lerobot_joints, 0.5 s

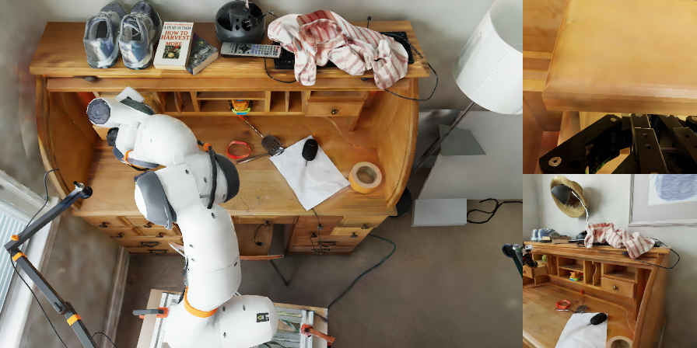R joints 12 39 27 -92 -64 149 68, 674 442 204, 57 11 -81, -19 98 0, 6. Camera -31 -91 1218, 45 5 -89, 11 -99 0
{"j1.pos": 11.8, "j2.pos": 39.0, "j3.pos": 27.5, "j4.pos": -91.9, "j5.pos": -64.2, "j6.pos": 149.3, "j7.pos": 68.0, "grip.pos": 7}

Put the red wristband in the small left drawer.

{"j1.pos": 11.9, "j2.pos": 39.3, "j3.pos": 27.5, "j4.pos": -91.4, "j5.pos": -64.5, "j6.pos": 148.8, "j7.pos": 68.5, "grip.pos": 21}
